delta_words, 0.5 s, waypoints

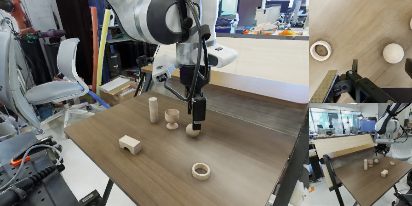R 90 274 434, 1 100 3, 2 -3 100, 76. Camera 355, -3 44 90, 100 7 0

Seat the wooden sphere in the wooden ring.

R right 4 down 6 away 26 tipnear 1 cw 1 tipleft 1 close 1
